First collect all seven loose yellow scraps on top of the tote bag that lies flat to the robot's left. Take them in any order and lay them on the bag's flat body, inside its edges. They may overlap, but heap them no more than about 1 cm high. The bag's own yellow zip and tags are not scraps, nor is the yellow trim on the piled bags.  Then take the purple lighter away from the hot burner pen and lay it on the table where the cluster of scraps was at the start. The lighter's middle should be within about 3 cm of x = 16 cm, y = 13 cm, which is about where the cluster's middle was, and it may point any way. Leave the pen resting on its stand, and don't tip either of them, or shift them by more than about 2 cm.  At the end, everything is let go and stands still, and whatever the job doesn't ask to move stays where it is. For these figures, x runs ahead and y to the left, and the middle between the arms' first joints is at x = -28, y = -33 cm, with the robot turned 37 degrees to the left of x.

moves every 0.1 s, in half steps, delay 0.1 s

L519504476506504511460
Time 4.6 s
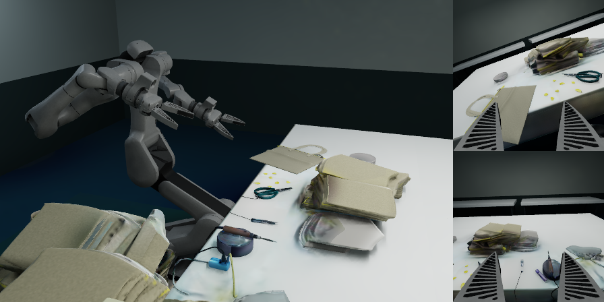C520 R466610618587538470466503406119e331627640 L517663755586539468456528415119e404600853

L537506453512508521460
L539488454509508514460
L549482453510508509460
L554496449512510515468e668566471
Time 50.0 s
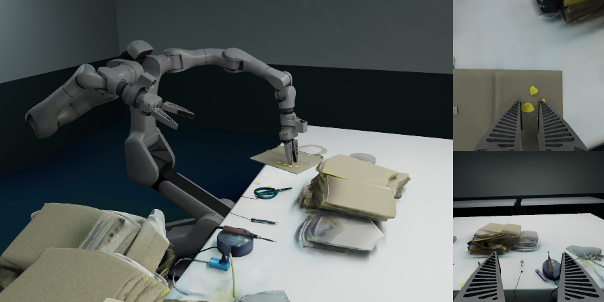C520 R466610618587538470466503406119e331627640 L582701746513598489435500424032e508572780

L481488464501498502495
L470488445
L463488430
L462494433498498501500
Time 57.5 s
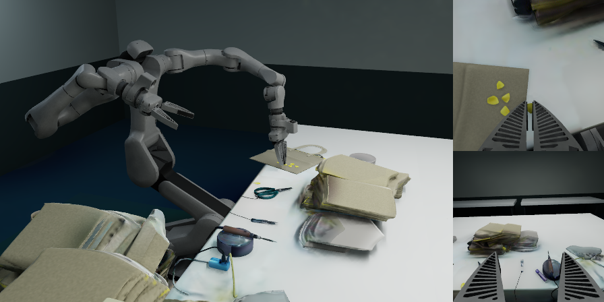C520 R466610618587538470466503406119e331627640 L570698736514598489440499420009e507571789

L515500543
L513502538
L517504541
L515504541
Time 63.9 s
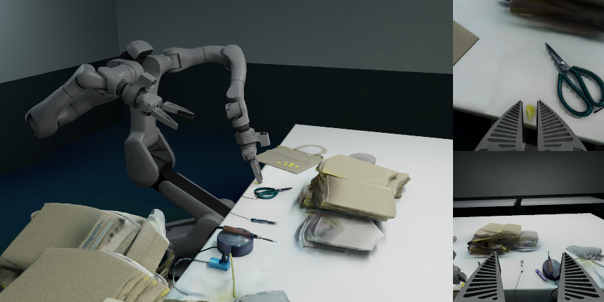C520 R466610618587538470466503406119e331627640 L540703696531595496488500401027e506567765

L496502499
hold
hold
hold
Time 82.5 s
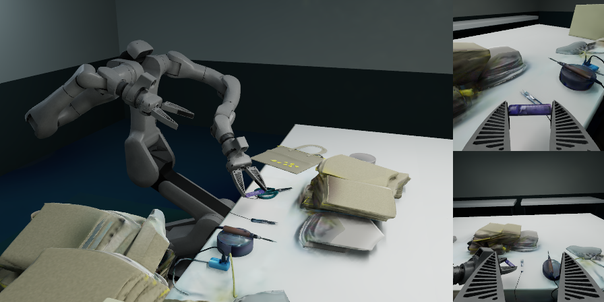C520 R466610618587538470466503406119e331627640 L530683626540556427413499451084e505601766

L538508567500492500500
L527504546
L525504546500494500500
L530506555500494500500e497512552
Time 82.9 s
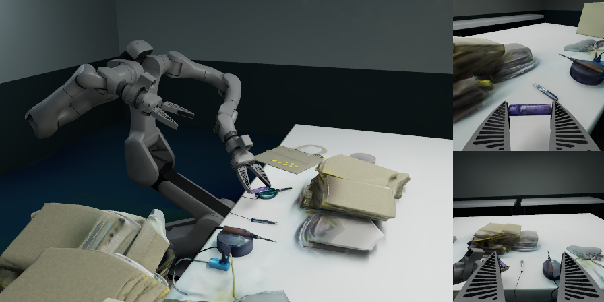C520 R466610618587538470466503406119e331627640 L536685637543556429415499447084e506602775

L538508565499492498500e493514560
L521512548
L521510548500494500500
L529508558500494500500
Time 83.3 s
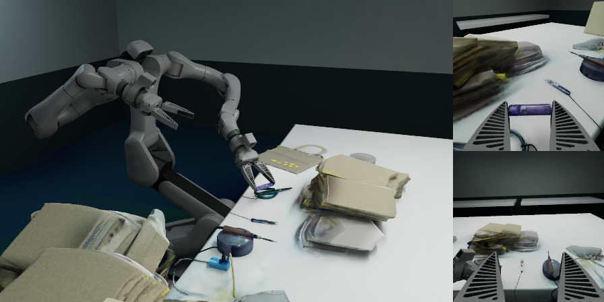C520 R466610618587538470466503406119e331627640 L541686647547556431417500444084e506603785

L534512566500494500500
L524508544
L524508544498494501500
L528508556498492501500e486510545
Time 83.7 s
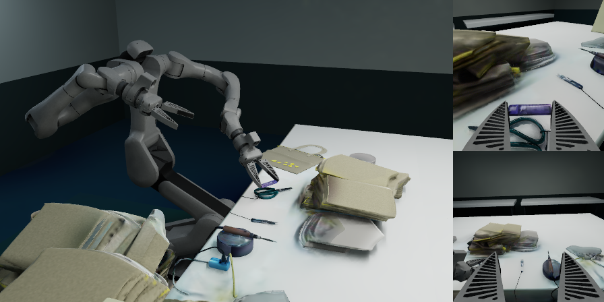C520 R466610618587538470466503406119e331627640 L547688658549556433419500441084e504602793

L534514566500492500500e483510553
L520514546
L520514546500496500500
L528512556500494500500
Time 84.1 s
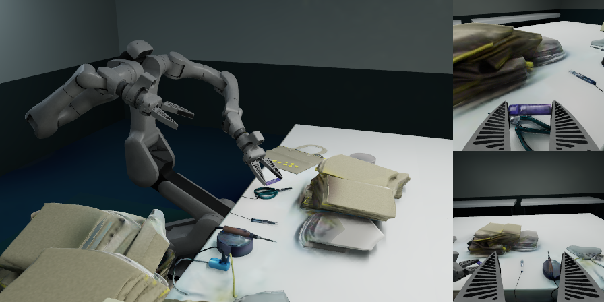C520 R466610618587538470466503406119e331627640 L552690668552556435422500438084e502603801

L534514566500492500500
L522510543
L522514543500494500500
L528518554500492500500
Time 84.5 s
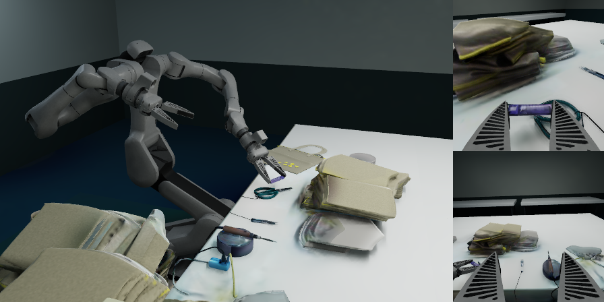C520 R466610618587538470466503406119e331627640 L557692679554556437424500435084e499603807

L533520563500492500500e478510535
L524514544500494500500e482510528
L515526541
L513524536
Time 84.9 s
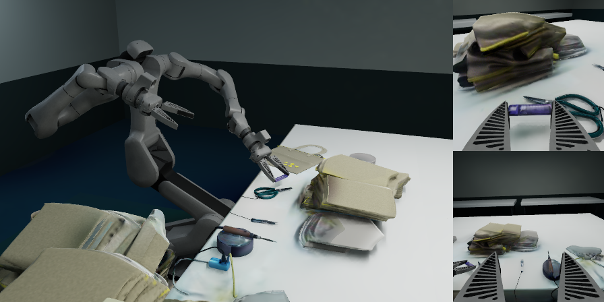C520 R466610618587538470466503406119e331627640 L562695688557556440427500432084e497604812

L518516534
L514514529
L512512523
L510508516
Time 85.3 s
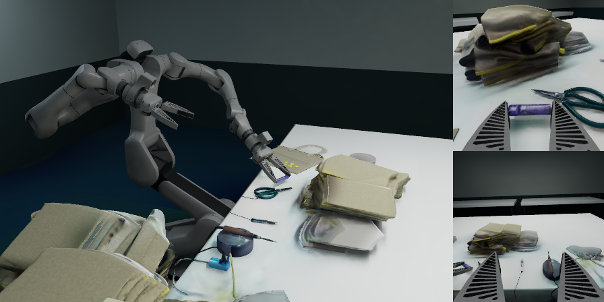C520 R466610618587538470466503406119e331627640 L565699694557556440427500431084e495604815

L506508511
L505508509
L505510509
L505508507
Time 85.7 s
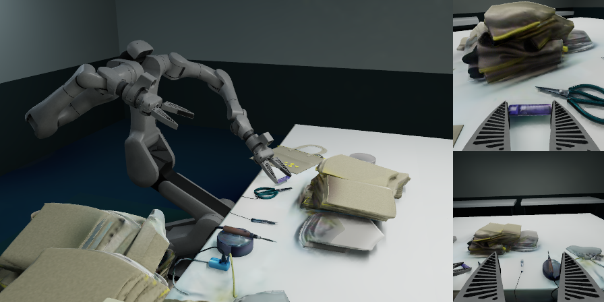C520 R466610618587538470466503406119e331627640 L566700696557556440427500431084e495604815

L503508508
L503508508
L505508507
L503504503
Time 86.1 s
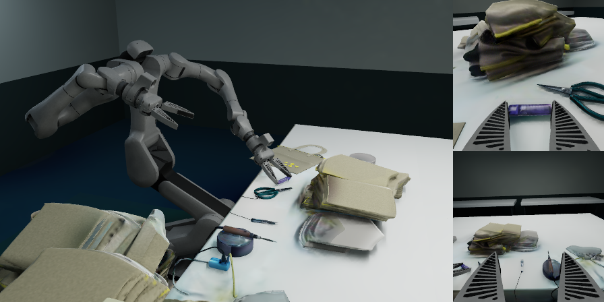C520 R466610618587538470466503406119e331627640 L567702697557556440427500431084e494604815

hold
hold
hold
L500500500497500499521
L500500500497500499521
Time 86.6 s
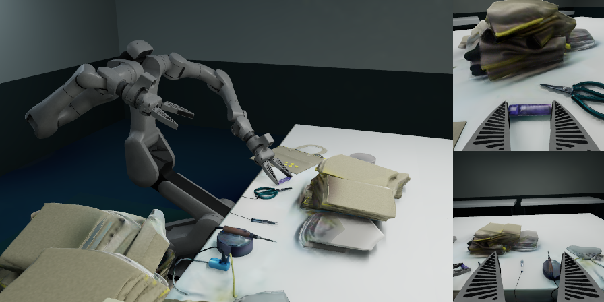C520 R466610618587538470466503406119e331627640 L567702697557556440427500431087e494604815

L499502503500500500514
hold
hold
hold
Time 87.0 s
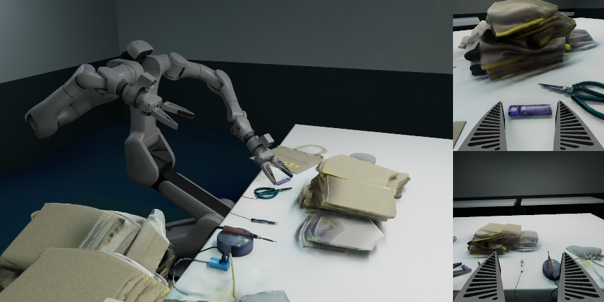C520 R466610618587538470466503406119e331627640 L567702698557556440427500431103e494604816

hold
L492462507
L483422517
L485402524
L488400526
L495440517
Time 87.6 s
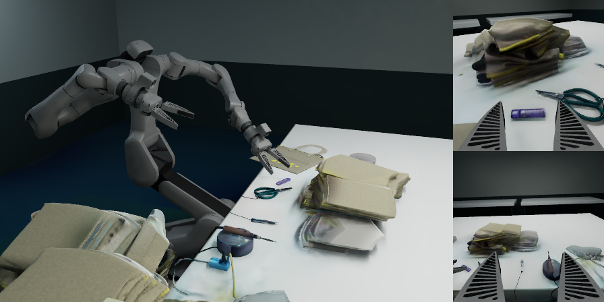C520 R466610618587538470466503406119e331627640 L562686701556556439427499432103e491597823

L503480508
L501498504
hold
hold
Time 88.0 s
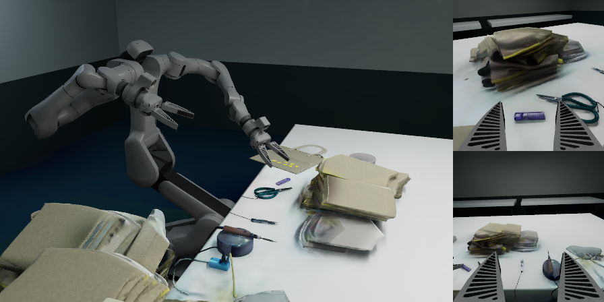C520 R466610618587538470466503406119e331627640 L562683702557556439427500432103e489594825

hold
hold
hold
hold
hold
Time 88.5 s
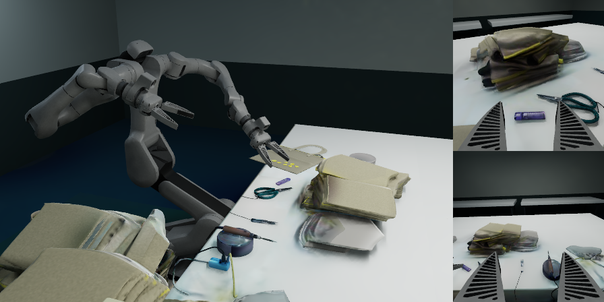C520 R466610618587538470466503406119e331627640 L562683702557556439427500431103e489593825

hold
hold
hold
hold
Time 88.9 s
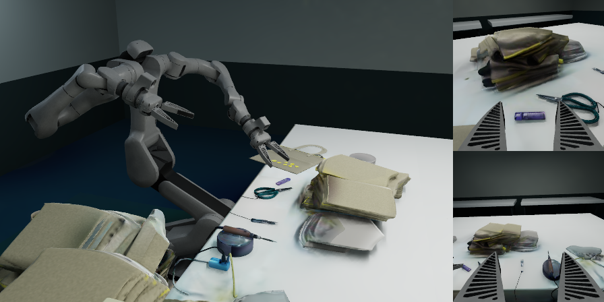C520 R466610618587538470466503406119e331627640 L562683702557556439427500431103e489593825

hold
hold
hold
hold
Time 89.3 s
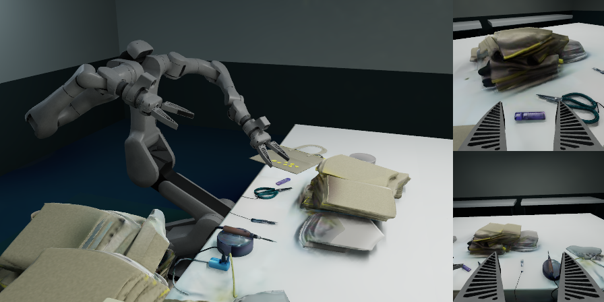C520 R466610618587538470466503406119e331627640 L562683702557556439427500431103e489593825

done
